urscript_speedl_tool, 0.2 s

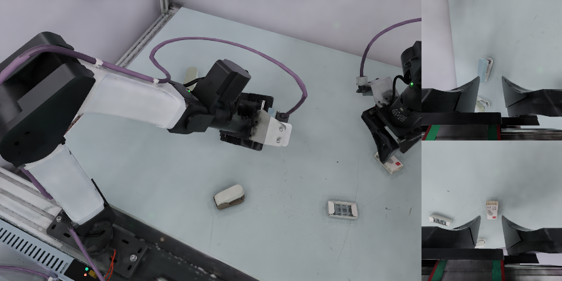R 403 661 435, -5 100 8, 89 1 46, 53. L 91 621 486, 69 64 32, -22 61 -76, 54. Camera 704, 0 82 57, 100 0 0

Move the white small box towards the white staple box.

speedl(in_tool([0.000, 0.000, 0.000, 0.00, 0.00, 0.00]), a=5) # right
rq_move(88) # right
speedl(in_tool([0.018, 0.013, 0.008, -0.12, 0.09, -0.13]), a=5) # left
rq_move(88) # left
